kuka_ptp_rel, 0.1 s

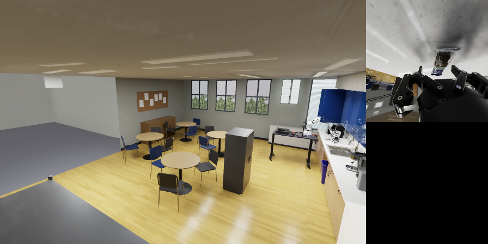R joints -14 54 0 -93 -51 126 133, 573 -279 15, -25 -60 -76, 93 -36 -2, 87. Camera -350 -6208 1535, -54 82 -21, 83 55 0

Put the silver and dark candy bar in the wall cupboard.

PTP_REL {A1 -0.03, A2 0.03, A3 0.05, A4 0.11, A5 0.10, A6 -0.11, A7 -0.06}
